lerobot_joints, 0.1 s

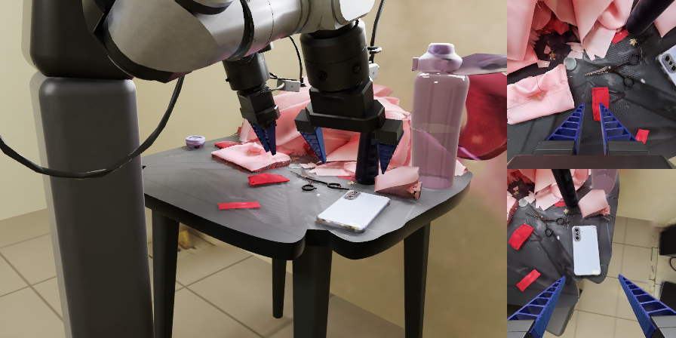R joints 6 -37 5 -128 -36 76 -92, 311 -254 120, 44 21 -87, 42 -91 0, 102. L joints -21 9 -35 -103 2 91 53, 345 51 69, 35 -5 -93, -12 -99 1, 31. Camera -194 -793 330, 48 82 -29, 86 -51 0
{"right_j1.pos": 6.3, "right_j2.pos": -37.3, "right_j3.pos": 4.7, "right_j4.pos": -128.3, "right_j5.pos": -36.0, "right_j6.pos": 75.9, "right_j7.pos": -91.9, "right_grip.pos": 99, "left_j1.pos": -20.7, "left_j2.pos": 9.3, "left_j3.pos": -35.1, "left_j4.pos": -103.1, "left_j5.pos": 2.1, "left_j6.pos": 90.6, "left_j7.pos": 52.9, "left_grip.pos": 30}

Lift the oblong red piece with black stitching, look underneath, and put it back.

{"right_j1.pos": 6.3, "right_j2.pos": -37.3, "right_j3.pos": 4.7, "right_j4.pos": -128.3, "right_j5.pos": -36.0, "right_j6.pos": 75.9, "right_j7.pos": -91.9, "right_grip.pos": 100, "left_j1.pos": -25.1, "left_j2.pos": 6.7, "left_j3.pos": -39.5, "left_j4.pos": -98.7, "left_j5.pos": 2.1, "left_j6.pos": 91.4, "left_j7.pos": 49.3, "left_grip.pos": 30}
